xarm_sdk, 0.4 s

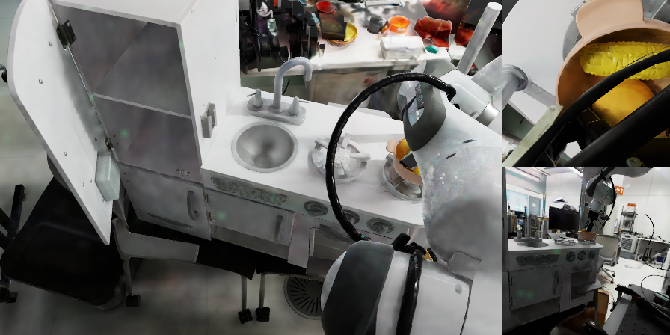R 725 -338 328, 26 14 -95, -68 72 -8, 57. Camera 156 39 1047, 60 -1 -80, -2 -100 0
arm.set_servo_cartesian([725.3, -338.0, 327.8, -175.3, 16.8, -135.3])
arm.set_gripper_position(550)

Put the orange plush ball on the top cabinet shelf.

arm.set_servo_cartesian([723.8, -334.4, 329.1, -175.5, 17.5, -134.9])
arm.set_gripper_position(125)
